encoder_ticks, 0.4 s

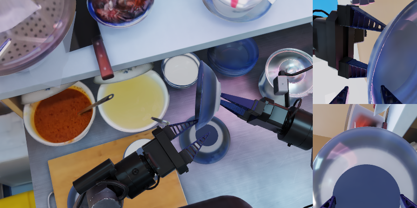R joints -2 -23 -31 -114 -112 70 -75, 386 -206 327, 66 75 9, 21 -7 -98, 70. L joints -17 21 -30 -123 79 32 -36, 327 -135 323, 32 -95 7, 94 32 9, 36. Camera 124 31 1084, 36 -10 -93, -26 -96 0
2023,1786,1692,747,771,2848,1193,70,1853,2287,1710,651,2950,2409,1633,36

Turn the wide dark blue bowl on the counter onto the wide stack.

2020,1784,1691,746,771,2847,1195,43,1853,2287,1710,651,2950,2408,1633,34
